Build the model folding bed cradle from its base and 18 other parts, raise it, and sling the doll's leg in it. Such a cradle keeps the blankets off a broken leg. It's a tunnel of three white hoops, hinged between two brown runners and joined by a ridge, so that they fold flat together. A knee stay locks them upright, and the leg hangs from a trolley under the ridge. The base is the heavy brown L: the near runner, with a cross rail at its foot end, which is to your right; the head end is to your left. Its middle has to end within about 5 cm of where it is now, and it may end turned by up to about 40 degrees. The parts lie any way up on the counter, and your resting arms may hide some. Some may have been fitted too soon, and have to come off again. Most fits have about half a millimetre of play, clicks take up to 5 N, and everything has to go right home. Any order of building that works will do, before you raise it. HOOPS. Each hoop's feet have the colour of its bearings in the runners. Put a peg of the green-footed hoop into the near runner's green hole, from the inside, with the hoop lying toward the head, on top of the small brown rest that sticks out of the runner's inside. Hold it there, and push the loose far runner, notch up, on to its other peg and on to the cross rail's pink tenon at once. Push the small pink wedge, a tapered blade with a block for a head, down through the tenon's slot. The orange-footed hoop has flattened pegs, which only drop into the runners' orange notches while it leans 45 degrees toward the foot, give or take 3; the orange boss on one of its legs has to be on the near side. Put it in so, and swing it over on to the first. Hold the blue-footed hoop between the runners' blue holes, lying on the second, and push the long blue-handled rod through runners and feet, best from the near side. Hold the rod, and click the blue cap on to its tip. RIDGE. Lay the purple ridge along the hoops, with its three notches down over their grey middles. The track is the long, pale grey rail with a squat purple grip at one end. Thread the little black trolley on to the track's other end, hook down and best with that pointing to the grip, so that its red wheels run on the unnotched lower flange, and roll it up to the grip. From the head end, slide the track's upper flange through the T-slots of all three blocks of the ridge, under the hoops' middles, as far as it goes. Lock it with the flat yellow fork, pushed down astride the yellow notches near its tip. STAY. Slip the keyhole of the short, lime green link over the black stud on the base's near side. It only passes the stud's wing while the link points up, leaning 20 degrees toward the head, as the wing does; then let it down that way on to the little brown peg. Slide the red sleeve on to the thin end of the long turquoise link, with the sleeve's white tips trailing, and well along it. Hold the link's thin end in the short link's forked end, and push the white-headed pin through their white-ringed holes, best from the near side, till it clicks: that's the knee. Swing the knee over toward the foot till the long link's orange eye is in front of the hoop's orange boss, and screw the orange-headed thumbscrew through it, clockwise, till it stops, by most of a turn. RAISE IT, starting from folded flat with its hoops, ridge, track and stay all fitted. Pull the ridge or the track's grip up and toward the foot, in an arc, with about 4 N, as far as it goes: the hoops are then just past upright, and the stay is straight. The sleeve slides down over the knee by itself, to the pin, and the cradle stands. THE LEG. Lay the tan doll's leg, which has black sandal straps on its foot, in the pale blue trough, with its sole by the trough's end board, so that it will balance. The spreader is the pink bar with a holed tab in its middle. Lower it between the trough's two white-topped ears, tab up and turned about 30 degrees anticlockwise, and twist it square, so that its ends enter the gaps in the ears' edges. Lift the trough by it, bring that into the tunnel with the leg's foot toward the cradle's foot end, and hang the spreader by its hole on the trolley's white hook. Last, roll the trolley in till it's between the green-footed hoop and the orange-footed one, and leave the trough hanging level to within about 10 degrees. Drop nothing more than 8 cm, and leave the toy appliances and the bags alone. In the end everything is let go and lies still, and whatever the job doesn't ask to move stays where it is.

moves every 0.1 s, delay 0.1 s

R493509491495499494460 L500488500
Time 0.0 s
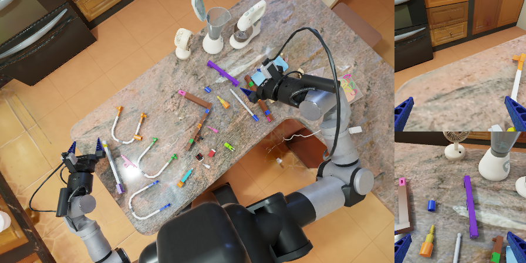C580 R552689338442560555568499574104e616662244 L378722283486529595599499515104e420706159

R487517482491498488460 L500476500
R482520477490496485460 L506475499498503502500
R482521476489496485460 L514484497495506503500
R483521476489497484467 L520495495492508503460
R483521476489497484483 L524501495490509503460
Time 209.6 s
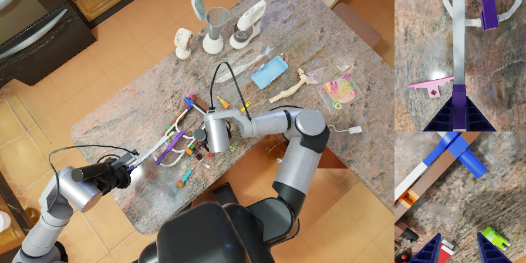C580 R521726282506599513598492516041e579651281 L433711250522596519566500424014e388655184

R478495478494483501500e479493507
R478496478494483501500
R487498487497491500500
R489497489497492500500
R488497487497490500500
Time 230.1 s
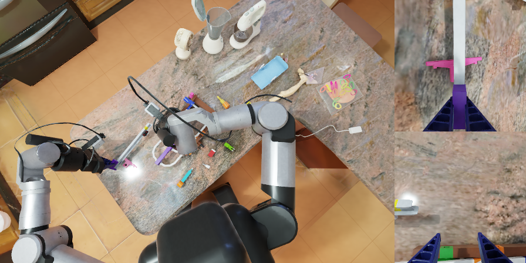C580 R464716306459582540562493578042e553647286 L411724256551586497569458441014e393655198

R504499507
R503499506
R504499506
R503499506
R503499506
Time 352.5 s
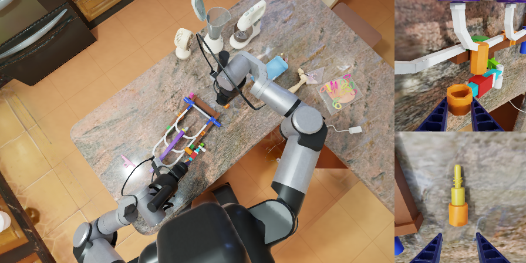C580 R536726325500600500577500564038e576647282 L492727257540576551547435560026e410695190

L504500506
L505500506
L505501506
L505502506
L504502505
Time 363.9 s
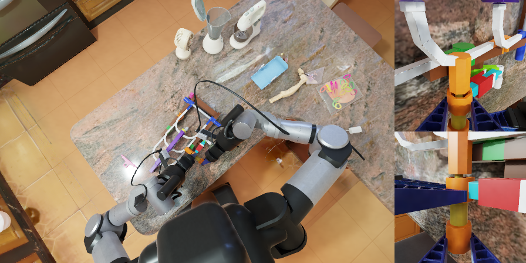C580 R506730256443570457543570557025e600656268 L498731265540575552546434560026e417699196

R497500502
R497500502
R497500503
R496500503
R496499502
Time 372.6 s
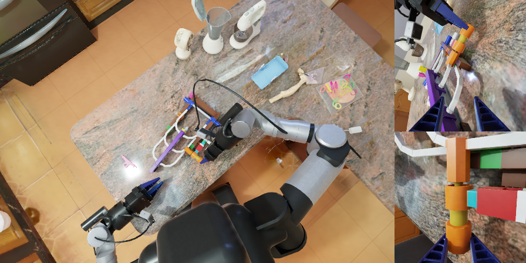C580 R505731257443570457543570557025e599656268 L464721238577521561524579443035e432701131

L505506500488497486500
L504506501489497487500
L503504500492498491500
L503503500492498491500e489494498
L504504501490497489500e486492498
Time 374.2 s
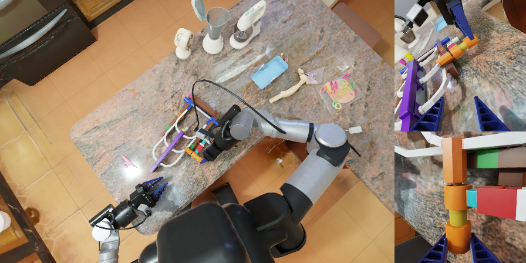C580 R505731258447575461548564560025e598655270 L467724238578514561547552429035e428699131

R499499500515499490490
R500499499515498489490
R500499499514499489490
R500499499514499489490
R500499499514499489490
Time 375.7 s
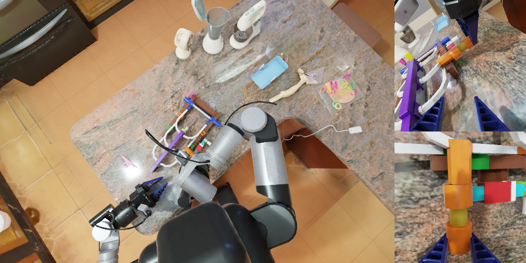C580 R505731258506593535560468574025e542654284 L467724238578514561547552429035e428698131

R500499503503500498490
R500500502
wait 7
R499498501
R498497502499500500490
R499499502e500481501
R500500502e498476500
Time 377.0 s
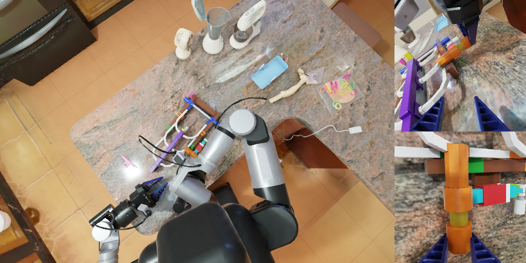C580 R505731259508593537559466573025e535651283 L467724238578514561547552429035e428698131

R501500503
R501502501
R500502500e496485498
Re493481497
R499499500
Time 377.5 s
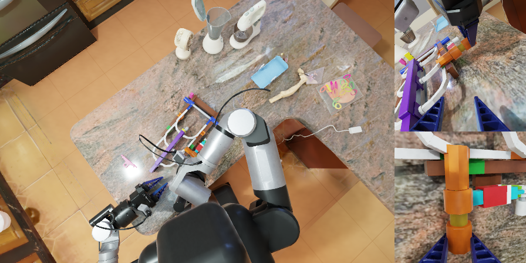C580 R505731260508593537559466573025e534644282 L467724238578514561547552429035e428698131

R498499499
R498499499
R499498499e497487498
R499498500e497485498
hold
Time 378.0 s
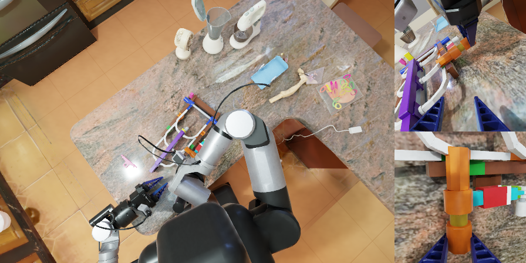C580 R504731259508593537559466573025e532640281 L467724238578514561547552429035e428698131

R501500501
R502501501
R501501501
R501501500e500494499
R501501500e499494499
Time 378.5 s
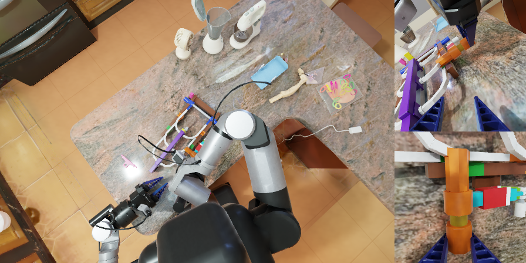C580 R504731260508593537559466573025e531638281 L467724238578514561547552429035e428698131

R500501500
hold
R499500499
hold
R499499499
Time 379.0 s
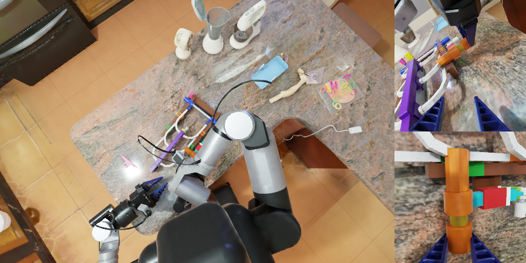C580 R504731260508593537559466573025e531637281 L467724238578514561547552429035e428698131

R500499500
hold
hold
R500500501
hold
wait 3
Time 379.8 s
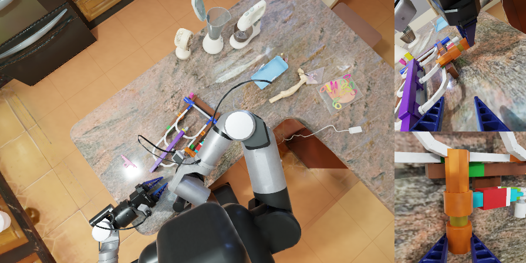C580 R504731260508593537559466573025e531637281 L467724238578514561547552429035e428698131

hold
R500500501
R499500501
hold
R498500501
R498500501500499501490
R498499501
R498500500
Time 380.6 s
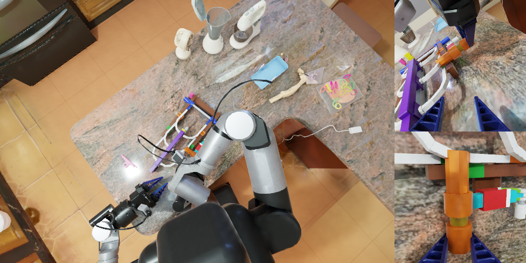C580 R504731260507593537559466573025e532636281 L467724238578514561547552429035e428698131

hold
hold
R498500500494500505490
R498500499488500510490
R499500499486501512490
R499500499486501512490
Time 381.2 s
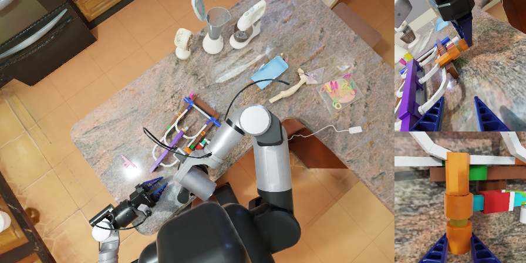C580 R503731260499596526561480576025e543636283 L467724238578514561547552429035e428698131

R499500499485500512490
R499500499485500512490
R498500499485501512490
R498500498485502512490
R498500498485502512490e545509488
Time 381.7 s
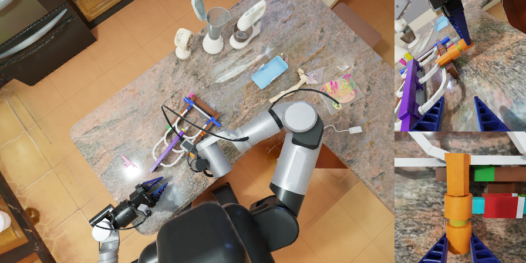C580 R503731260478598501562513578025e571636283 L467724238578514561547552429035e428698131

R498500499485501512490e540510487
R498500499485501513490
R498499499485502513490
R498499499485502512490
R497500500485501512490
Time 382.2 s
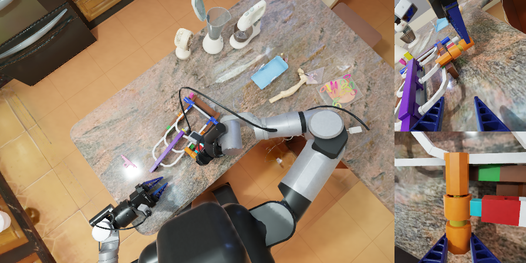C580 R503731259458587476555546570025e588640277 L467724238578514561547552429035e428698131

R497500501485501512490
R497500501485503512490
R497499501485503512490
R498500501485502512490
R498500501491501507490
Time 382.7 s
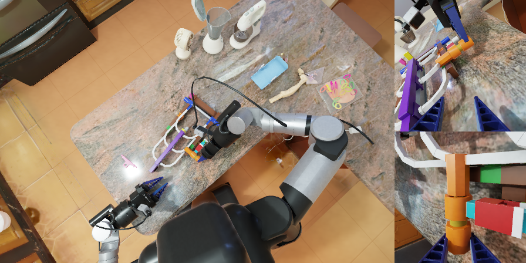C580 R502730259439564454541575551025e594648273 L467724238578514561547552429035e428698131

R499501501497501502490
hold
hold
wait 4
R499499500500500500514
R499500500500500500511
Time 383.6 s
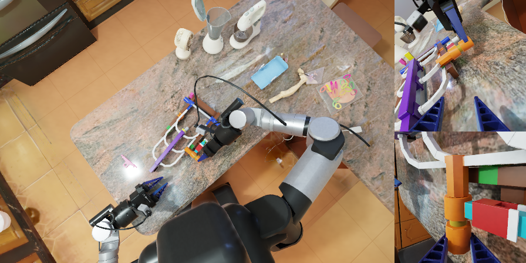C580 R502730259438562453540577549025e594651273 L467724238578514561547552429035e428698131

R499500500506500494509
R500500500512499488500
R500498498515497487500
R501499498514497487500
R501499498514497487500
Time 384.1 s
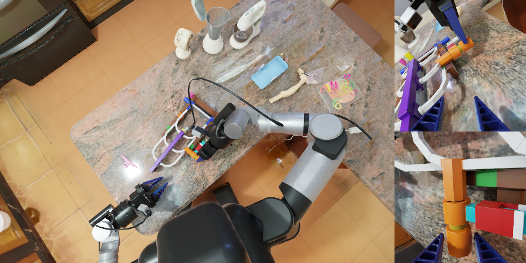C580 R502731260449578464552561560035e591644275 L467724238578514561547552429035e428698131

R501499497514497486500
R501499497514497486500
R501500498514497486500
R501500499514497486500
R501500499514497486500e461499512
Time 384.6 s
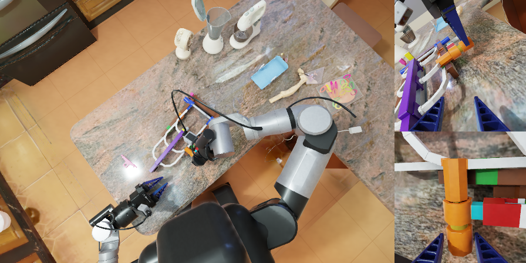C580 R502731260473595485562530573035e577638281 L467724238578514561547552429035e428698131

R502500500514498486500e457501510
R500499500514499486500
R500499501515499486500
R501500502515499487500
R501500503516499487500
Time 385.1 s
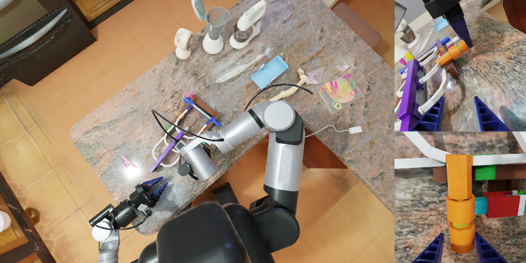C580 R503731259498600509564494577035e553637284 L467724238578514561547552429035e428698131

R501500504516499487500
R500499504516499487500
R501499503516500487500
R500499503516500488500e449505477
R501499504516500488500
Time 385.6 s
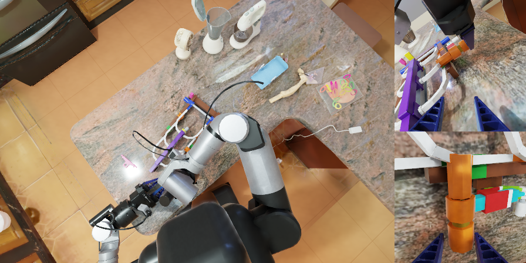C580 R503731260522590538557456570035e525638278 L467724238578514561547552429035e428698131

R501499504510500492465
R500500503504500497465e490497493
R500499503501500500474e498495498
R500499503501500500475
R500500502501500500475
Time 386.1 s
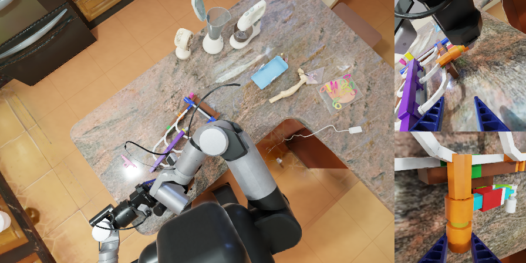C580 R503731260528585545553447566026e515638273 L467724238578514561547552429035e428698131

R500500502
R500499502
R500499502
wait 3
R499500501494500506490
R499500501487500511490
R499500500484500512490
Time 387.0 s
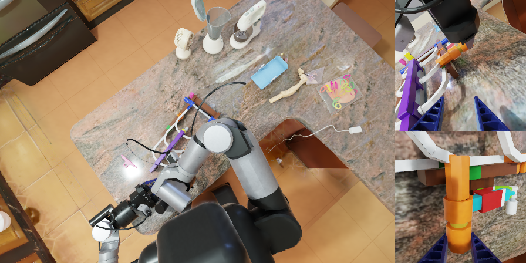C580 R503731261524588540556454569026e520637275 L467724238578514561547552429035e428698131

R499500499485500512490
R499500499485500513490
R500499499485500513490
R499499499484500513490
R499500499484500512490
